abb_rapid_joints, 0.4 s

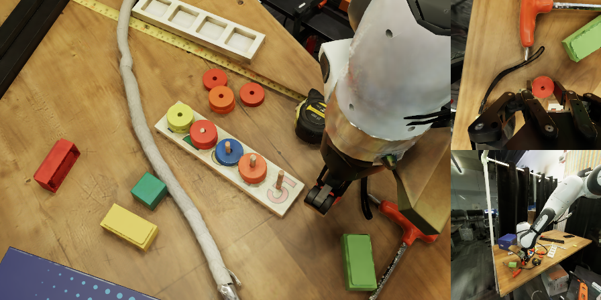R joints 18 15 0 -130 -2 146 105, 515 161 16, 0 0 -100, 100 8 0, 36. Camera 763 201 546, -34 -30 -89, -66 75 0
MoveAbsJ [17.9,15.3,-0.4,-129.8,-1.7,145.6,104.5], vmax, fine, tool0;
g_MoveTo 35.6;

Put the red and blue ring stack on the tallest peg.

MoveAbsJ [17.8,8.9,-0.3,-128.6,-1.5,137.8,104.3], vmax, fine, tool0;
g_MoveTo 24.9;
